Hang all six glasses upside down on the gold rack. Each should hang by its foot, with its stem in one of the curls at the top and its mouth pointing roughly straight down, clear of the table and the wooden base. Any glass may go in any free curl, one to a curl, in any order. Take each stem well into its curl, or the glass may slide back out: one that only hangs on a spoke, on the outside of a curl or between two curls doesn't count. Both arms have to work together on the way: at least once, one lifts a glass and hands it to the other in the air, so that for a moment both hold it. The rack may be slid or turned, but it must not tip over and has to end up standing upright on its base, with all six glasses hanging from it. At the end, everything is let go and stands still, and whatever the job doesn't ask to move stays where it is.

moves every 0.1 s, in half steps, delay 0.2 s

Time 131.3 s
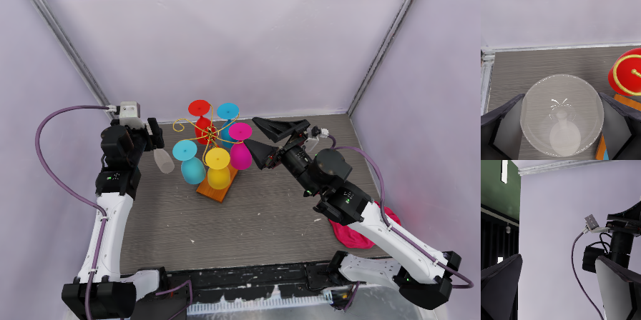C558 R504617343439485578475597498075 L422656379503522598600497497070

R503494497 L515480510510502504490
R503494497 L501482510510498504490
R501496499 L497484508508498503490
R501496499 L498484507507498504490
L498486507507498504490
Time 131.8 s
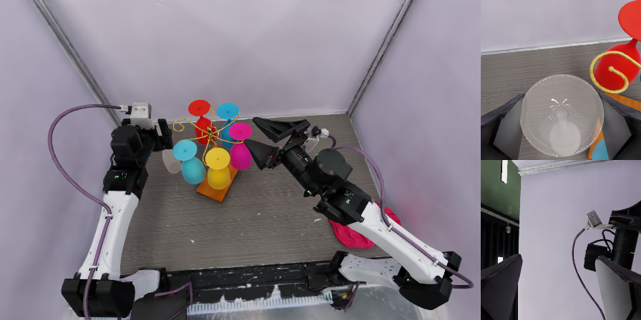C558 R504617342439485577474597499075 L426656380507521598600498493070

L498488507507500504490
L500490506
L501494504
hold
hold
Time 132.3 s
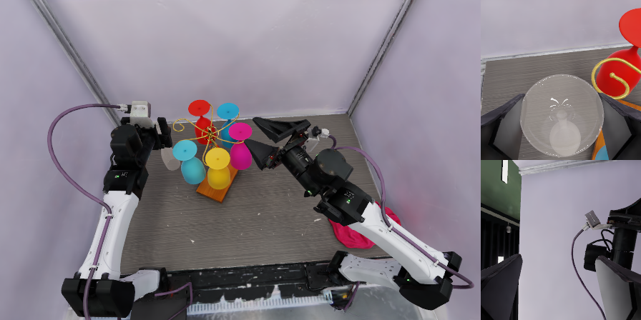C558 R504617342439485577474597499075 L426653381506517598600500494070

L501504499
L501504499
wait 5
L518490496500508500490
L538480494500514500490
L558472497503520500490
L572462500506524500490
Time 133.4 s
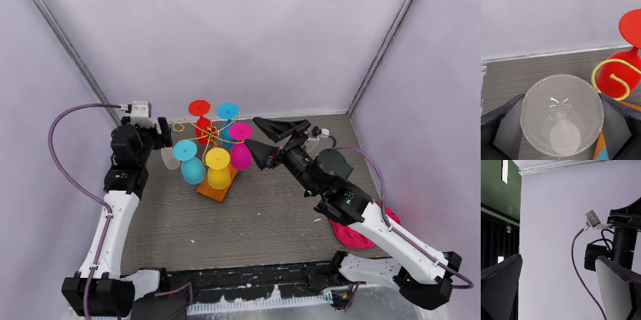C558 R504617342439485577474597499075 L427654381508518598600500492070

L576456505508522500490
L575452506511520500490
L571460507510518499490
L562462513510516499490
L549460522509512497490
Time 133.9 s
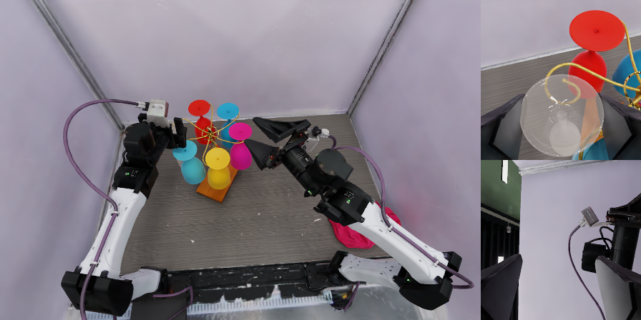C558 R504617342439485577474597499075 L444653382523518596597500477070

L540456531509508497490
L520456539510502496490
L503456541510498496490
L492460538509496495490
L489458535509496495490
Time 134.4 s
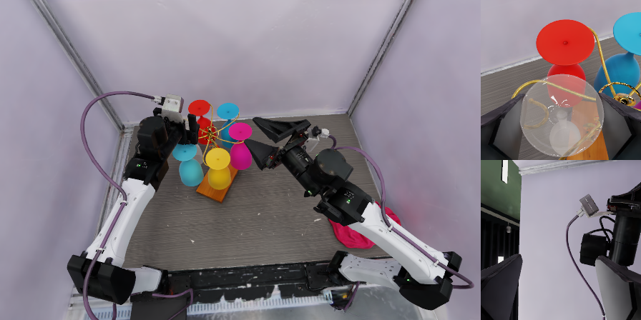C558 R504617342439485577474597499075 L451654387527519594596500472070

L491468520507496496490
L491482508504496499490
L491482503
L493480501
L493480501
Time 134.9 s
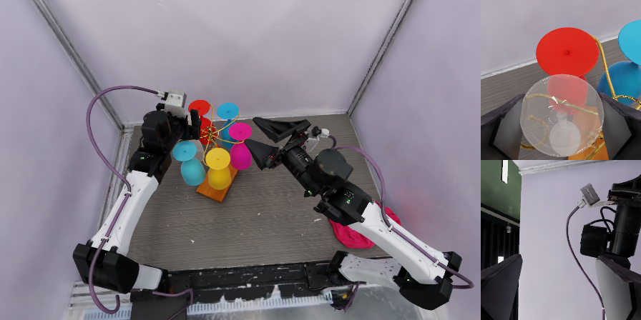C558 R504617342439485577474597499075 L451654391527519594596500472070

L493480501
L486466511507496496490
L477452522510494493490
L468454527510490493490
L460458530509488495490
L457466524507488496490
L457470522507490496490
L457470510506490494490
L459470500507490496490
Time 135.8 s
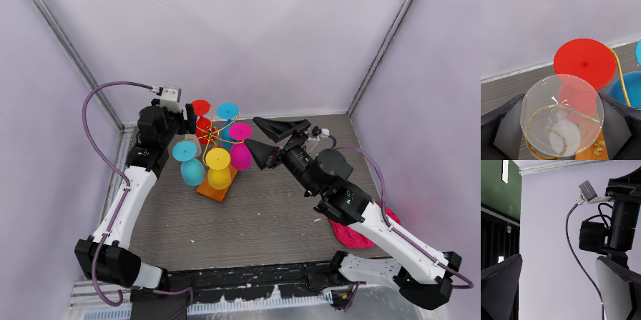C558 R504617342439485577474597499075 L445653395522518596598500478070

L476480501503494497490
L490492501501496499490
L496492501
L496492501
L489490494
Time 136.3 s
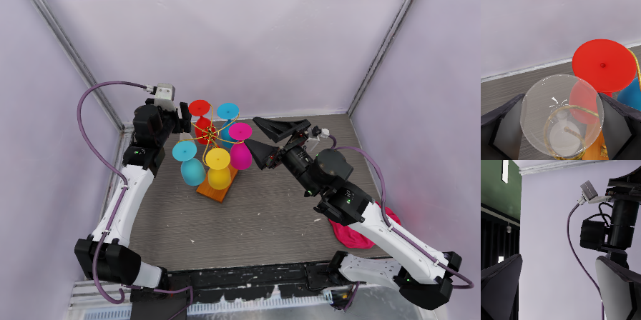C558 R504617342439485577474597499075 L442653396520518596598500480070

L480488488502496496490
L479490481502496496490
L475494474499494496490
L488494467499498496490
L501490460499502496490
L507490461
L511494462497504497490
L515488469502504496490
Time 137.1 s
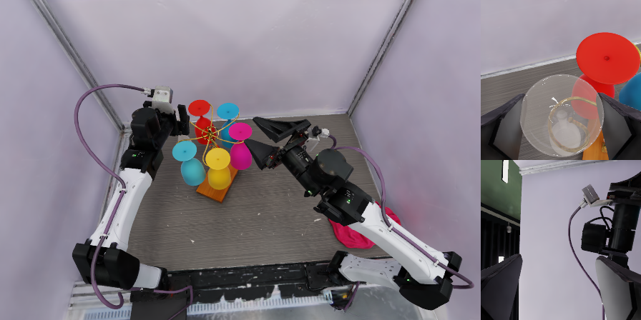C558 R504617342439485577474597499075 L440653393519518597598500481070

L519482474504506496490
L516492479507504496490
L510498485507504496490
L505510487507502496490
L504510490506502494490
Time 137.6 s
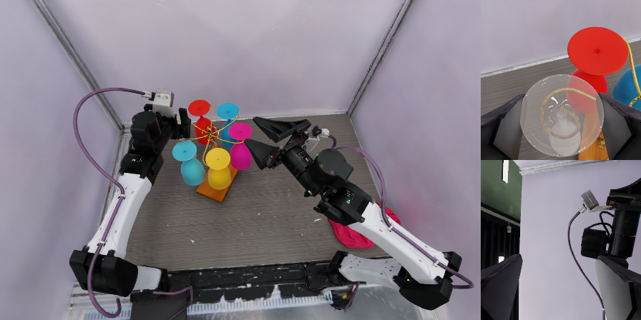C558 R504617342439485577474597499075 L442654390521518596598500479070

L499510493504500499490
L494508497503498500490
L494496497
L494494494
L499492493
